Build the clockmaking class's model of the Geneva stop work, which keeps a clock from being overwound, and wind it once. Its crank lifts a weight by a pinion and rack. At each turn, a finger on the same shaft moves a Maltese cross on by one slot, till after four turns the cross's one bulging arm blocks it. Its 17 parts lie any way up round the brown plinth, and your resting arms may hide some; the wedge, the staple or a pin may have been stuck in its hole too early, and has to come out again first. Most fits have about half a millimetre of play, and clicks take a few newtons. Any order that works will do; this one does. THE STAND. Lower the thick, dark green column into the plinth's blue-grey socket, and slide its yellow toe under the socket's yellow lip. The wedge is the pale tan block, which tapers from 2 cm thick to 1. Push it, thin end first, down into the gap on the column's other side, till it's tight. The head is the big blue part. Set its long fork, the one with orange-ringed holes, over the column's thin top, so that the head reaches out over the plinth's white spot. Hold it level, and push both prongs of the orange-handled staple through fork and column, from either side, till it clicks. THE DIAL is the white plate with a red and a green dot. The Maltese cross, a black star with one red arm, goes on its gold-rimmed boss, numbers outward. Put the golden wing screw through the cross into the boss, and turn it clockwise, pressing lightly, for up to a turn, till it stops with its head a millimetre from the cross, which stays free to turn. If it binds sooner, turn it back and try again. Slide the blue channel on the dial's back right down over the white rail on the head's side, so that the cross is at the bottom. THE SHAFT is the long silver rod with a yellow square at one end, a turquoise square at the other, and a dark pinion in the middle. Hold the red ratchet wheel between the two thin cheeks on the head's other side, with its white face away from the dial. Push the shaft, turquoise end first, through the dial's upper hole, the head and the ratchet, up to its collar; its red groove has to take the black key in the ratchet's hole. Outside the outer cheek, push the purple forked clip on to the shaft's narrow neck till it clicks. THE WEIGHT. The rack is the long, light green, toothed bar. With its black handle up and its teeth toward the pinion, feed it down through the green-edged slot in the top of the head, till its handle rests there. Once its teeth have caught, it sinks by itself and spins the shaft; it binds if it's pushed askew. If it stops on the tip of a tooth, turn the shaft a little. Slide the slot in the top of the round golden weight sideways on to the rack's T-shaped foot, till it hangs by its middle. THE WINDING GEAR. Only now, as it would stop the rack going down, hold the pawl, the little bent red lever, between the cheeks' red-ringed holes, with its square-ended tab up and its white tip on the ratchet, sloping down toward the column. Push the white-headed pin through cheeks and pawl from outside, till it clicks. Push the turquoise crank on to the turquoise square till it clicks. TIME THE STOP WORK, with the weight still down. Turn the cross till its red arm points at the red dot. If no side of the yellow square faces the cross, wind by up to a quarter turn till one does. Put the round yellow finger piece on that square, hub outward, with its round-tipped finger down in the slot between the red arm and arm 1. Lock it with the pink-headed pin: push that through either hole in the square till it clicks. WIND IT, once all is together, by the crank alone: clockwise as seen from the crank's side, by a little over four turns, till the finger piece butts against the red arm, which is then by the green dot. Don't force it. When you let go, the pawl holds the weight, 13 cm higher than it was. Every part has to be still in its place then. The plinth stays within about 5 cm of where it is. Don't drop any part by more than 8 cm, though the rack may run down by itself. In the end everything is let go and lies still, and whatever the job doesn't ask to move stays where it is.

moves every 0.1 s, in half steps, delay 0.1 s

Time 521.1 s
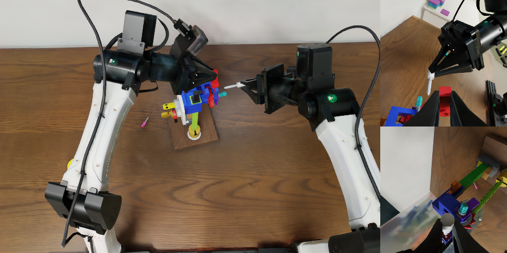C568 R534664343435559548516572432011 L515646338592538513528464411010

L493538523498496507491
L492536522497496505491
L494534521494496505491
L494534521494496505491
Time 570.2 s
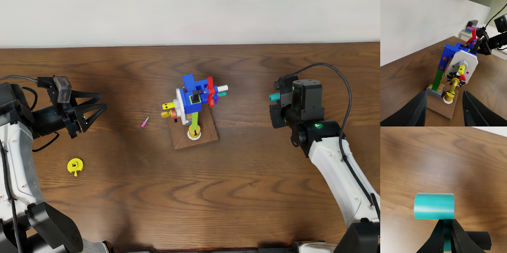C568 R561691346494573569597489520007 L450660328584519551555475420035

R377424489533492527493
R384430484529494526493
R418448482519500520493
R446462485513504513493
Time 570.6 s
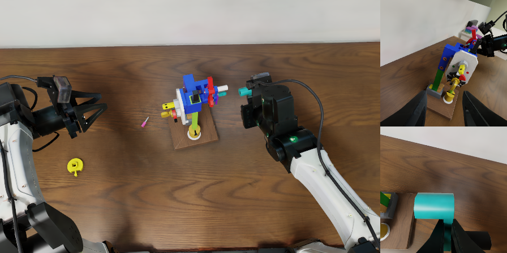C568 R540683345481561576596497527007 L450660328584519551555475420035

R482472491509508508493
R500474497509508505493
R508474501509506505493
R508476501508504504493
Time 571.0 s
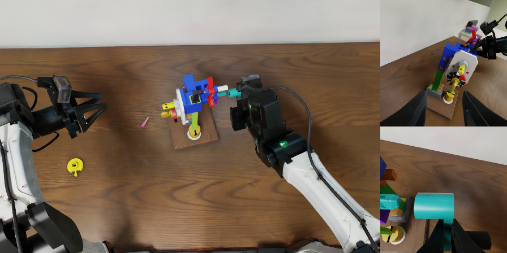C568 R535682344479560578597499526007 L450660328584519551555475420035

R509478498507504502493
R509476498507504502493
R506480498507502502493
R504488499
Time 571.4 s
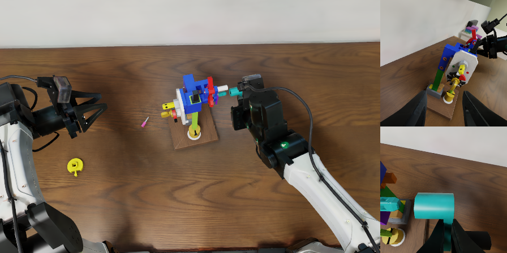C568 R536680343480558579597500525007 L450660328584519551555475420035

R503496500
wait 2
R500500500497500500493
R497500500
R496500498494500499493
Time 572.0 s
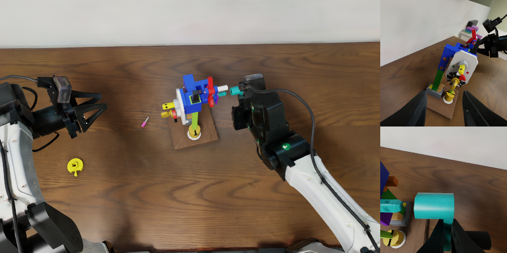C568 R536679343480557580597500525007 L450660328584519551555475420035

R494496499494500499493
R491490502494500499493
R488482507497500500493
R485480510498500501493
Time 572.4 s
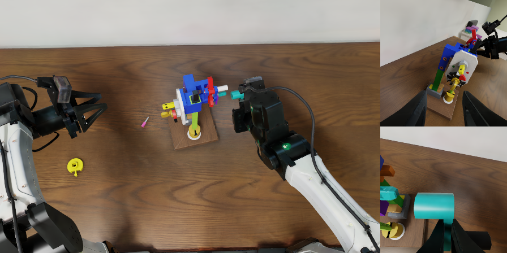C568 R537681341481561577597499524007 L450660328584519551555475420035

R484486508498500501493
R481490508
R479490506
R481490508
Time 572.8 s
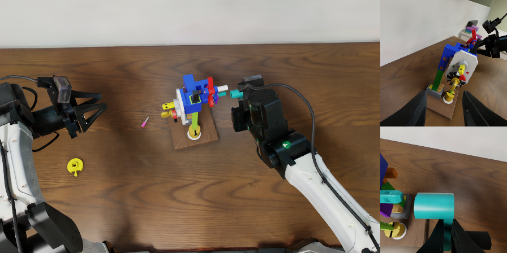C568 R536680341482562576597500524007 L450660328584519551555475420035

R485490510
R488492510
R488492510
R488490510
R488490510
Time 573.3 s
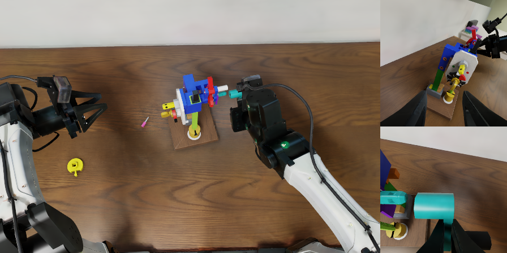C568 R535680341482562576597500524007 L450660328584519551555475420035

R491494505
R494496502
hold
hold
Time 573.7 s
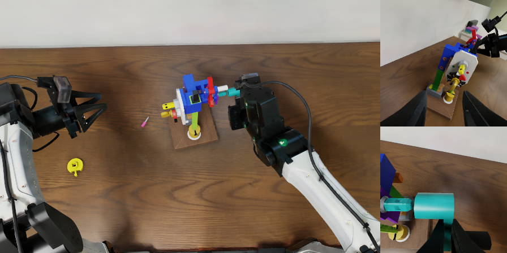C568 R534679342481562576597500524007 L450660328584519551555475420035

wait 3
R497500500
R497500500
R494502499
R494502499
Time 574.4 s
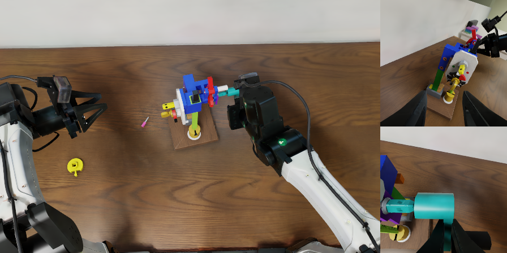C568 R533679342481562576597500524007 L450660328584519551555475420035

R494502499
R494500499501500502493
R494498499
R493498501504500502493
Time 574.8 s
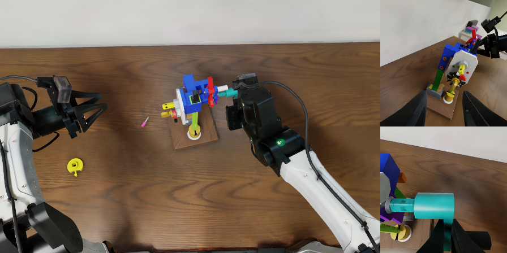C568 R532679342481562576597500524007 L450660328584519551555475420035

R493498501
R494502499
R493504498
R490504498
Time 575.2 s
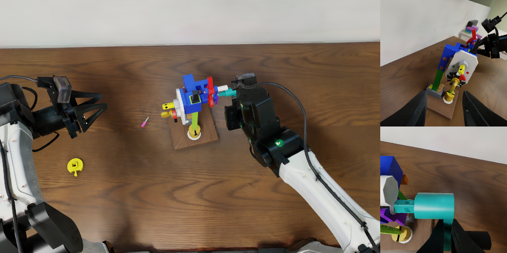C568 R531679342481561577597500524007 L450660328584519551555475420035

R492504499
R494504499
hold
hold
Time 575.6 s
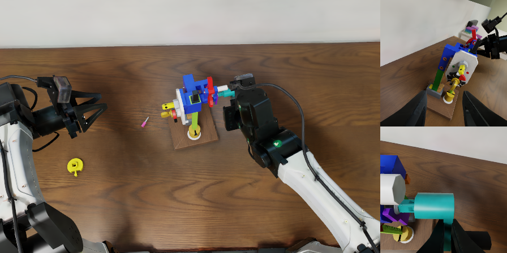C568 R531679342481561577597500524007 L450660328584519551555475420035

hold
hold
R502504499
R502506499
R502506499
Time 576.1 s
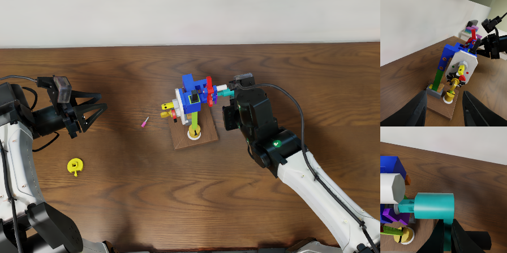C568 R530678342481560577597500524007 L450660328584519551555475420035

R503506497
R503504497
R502504496
R502504496
R497504497
R493504495
R489504493
R485504494
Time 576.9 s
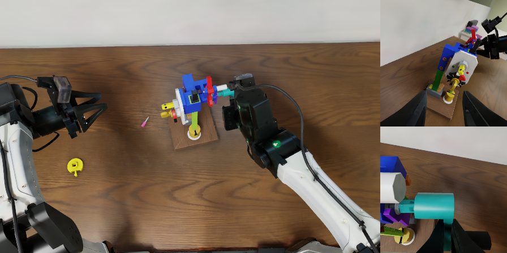C568 R529679342480560578597501524007 L450660328584519551555475420035

R486502496
R486502496
R483502495
R479504496499496498493
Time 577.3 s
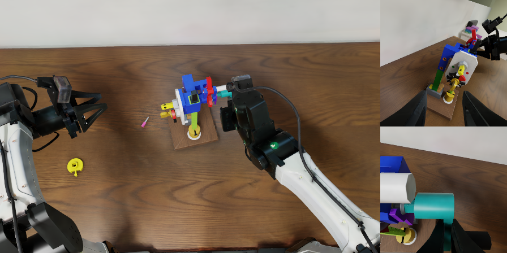C568 R529679341481560578597500523007 L450660328584519551555475420035

R476504496499494498493
R472504494497492500493
R471504493497490500493
R469504494497490503493
